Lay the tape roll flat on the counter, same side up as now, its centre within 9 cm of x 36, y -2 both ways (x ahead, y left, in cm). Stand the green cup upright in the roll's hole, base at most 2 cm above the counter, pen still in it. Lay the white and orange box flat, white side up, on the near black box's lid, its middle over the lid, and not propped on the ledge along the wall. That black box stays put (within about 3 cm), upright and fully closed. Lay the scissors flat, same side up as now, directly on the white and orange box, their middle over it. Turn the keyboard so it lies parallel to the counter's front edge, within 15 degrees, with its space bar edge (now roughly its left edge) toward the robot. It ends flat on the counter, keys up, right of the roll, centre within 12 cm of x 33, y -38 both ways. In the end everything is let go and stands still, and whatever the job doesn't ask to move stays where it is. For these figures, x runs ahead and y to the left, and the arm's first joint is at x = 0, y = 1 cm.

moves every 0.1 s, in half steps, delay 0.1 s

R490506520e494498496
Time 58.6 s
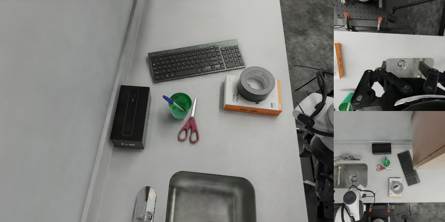C563 R579650284507598482491483402083e690559312

R467524574504502504500e478494490
R442548647510504508500e456490483
R442568705514504510500e438488483
R463576734516500508500e430488491
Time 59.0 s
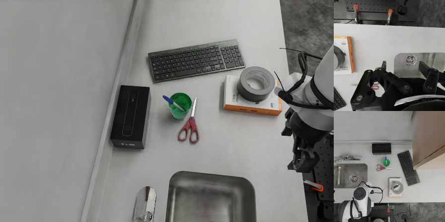C563 R571656305503599487490487401083e684558310

R493574738516498506500e432490501
R519568714514498502500e440494511
R532554668512498500500e454496513
R525532596508498500500e474498510
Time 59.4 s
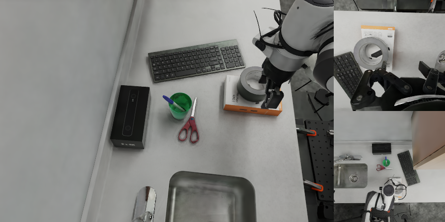C563 R571671353500600497490497401083e672556310

R510510532e494500502
hold
hold
hold
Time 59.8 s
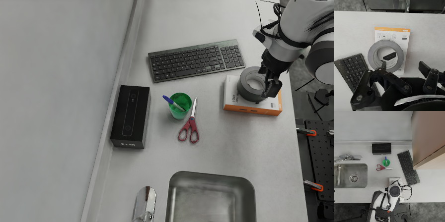C563 R573674361500600500491500400083e668556311

hold
R500520500500500500470
R500542498500500500470
R498560500502500500472
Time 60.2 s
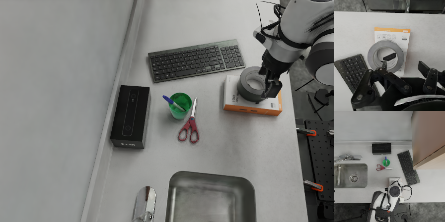C563 R574676360500600500491500400075e668556312

R496560500502500500482
R498550498500500500492
R498544498
R496524500500500502460
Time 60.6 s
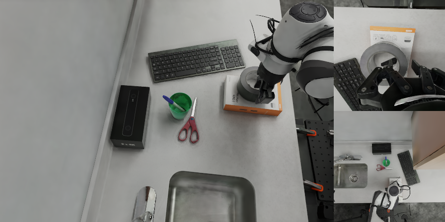C563 R574687360501600500491500400052e662556315

R496508502500500502460
R498498500500500500460
R500498500500500500460
R500498500500500500469
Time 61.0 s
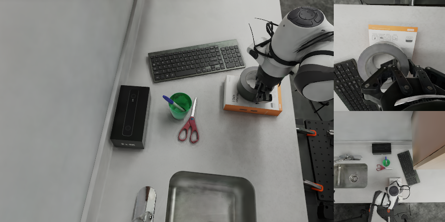C563 R574690360500600500491500400027e660556316

R500498500500500500477
R500498500500500500477
R500498500500500500477
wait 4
R500484500
R500468500
